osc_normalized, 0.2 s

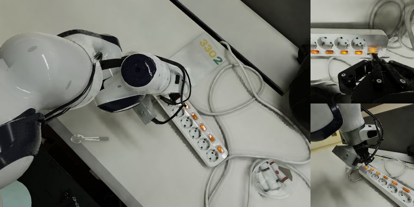R 568 -89 79, 32 -1 -95, 17 98 5, 0. Camera 311 -277 1039, 19 18 -97, 69 -73 0

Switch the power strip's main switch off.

[-0.009, 0.003, -0.051, 0.000, 0.000, 0.000, 1.00]
